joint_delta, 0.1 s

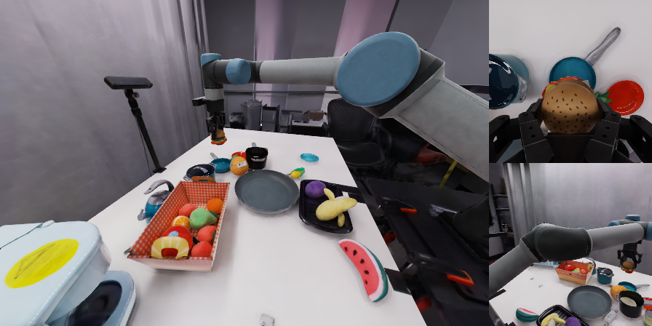R joints -200 -29 29 -90 -90 -20, 858 -174 180, 0 0 -100, -1 -100 0, 60. Camera 532 434 427, 27 -82 -50, -95 -31 0

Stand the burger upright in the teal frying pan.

R500510512479500500460
